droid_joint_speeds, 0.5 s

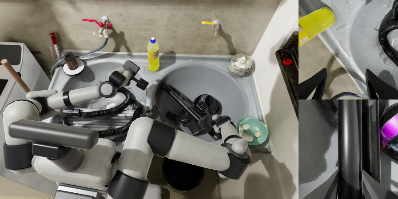R joints -21 76 -44 -87 34 7 -36, 448 -397 -43, 34 36 -87, 74 -67 1, 30. L joints -36 27 -61 -118 -79 42 -78, 559 -11 157, 66 -1 -75, -66 47 -59, 58. Torso joints 702. Base. Camera -97 -229 963, 54 11 -84, 17 -99 -2

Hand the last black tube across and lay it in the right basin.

[0.03, -0.06, 0.03, 0.07, -0.04, -0.03, 0.00, 0.84, 0.00, 0.03, 0.00, -0.01, 0.01, 0.00, 0.01, 0.36, 0.000, 0.000, 0.000, 0.000]
